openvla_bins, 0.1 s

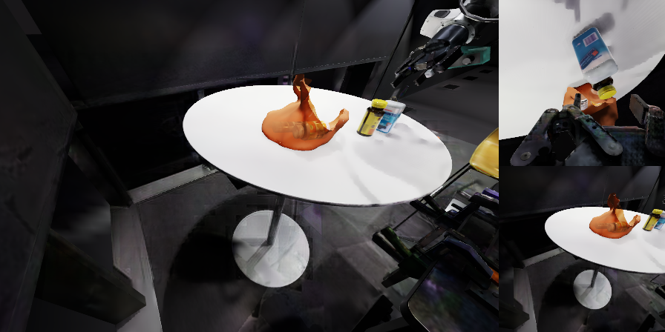R 472 -251 521, -66 73 18, 13 34 -93, 70. Camera 259, 4 -78 -62

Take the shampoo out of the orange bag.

125 126 127 121 140 133 204
